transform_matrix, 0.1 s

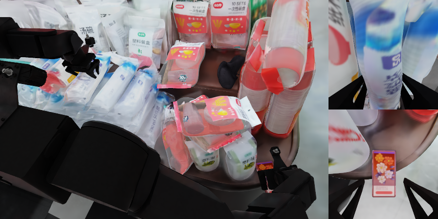R 326 -532 70, 39 18 -90, 43 -90 0, 91. L 375 163 430, 7 1 -100, 3 -100 0, 62. Camera -95 -396 966, 55 33 -77, 33 -93 -16
right matrix: 0.814 0.434 0.386 0.326 0.392 -0.901 0.185 -0.532 0.428 0.001 -0.904 0.070; gripper: 0.091
left matrix: 0.997 0.035 0.071 0.375 0.034 -0.999 0.007 0.163 0.072 -0.004 -0.997 0.430; gripper: 0.062

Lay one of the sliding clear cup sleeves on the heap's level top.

right matrix: 0.814 0.434 0.385 0.326 0.393 -0.901 0.184 -0.532 0.427 0.002 -0.904 0.070; gripper: 0.090
left matrix: 0.996 0.030 0.085 0.378 0.030 -1.000 0.007 0.163 0.085 -0.005 -0.996 0.467; gripper: 0.053
